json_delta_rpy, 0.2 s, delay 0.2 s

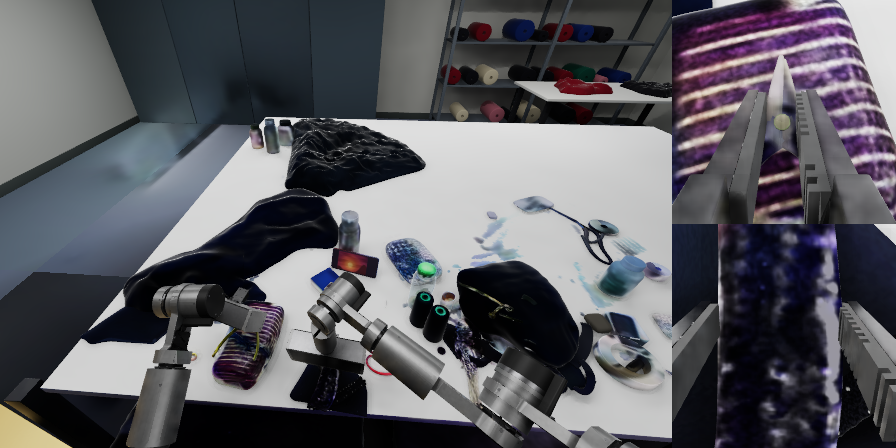R 492 14 41, 21 -4 -98, -19 -98 0, 44. L 601 219 108, 51 -20 -83, -36 -93 0, 11. Base. Camera 140 -1 763, 79 1 -61, 1 -100 0

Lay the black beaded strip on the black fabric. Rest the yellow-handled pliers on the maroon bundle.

{"right": {"position": {"x": 1.2, "y": -1.9, "z": -7.4}, "rotation": {"roll": -0.5, "pitch": 0.0, "yaw": -0.7}, "grip": 0.32}, "left": {"position": {"x": 2.8, "y": -1.3, "z": -1.9}, "rotation": {"roll": -0.1, "pitch": -0.5, "yaw": 0.1}, "grip": 0.00}}
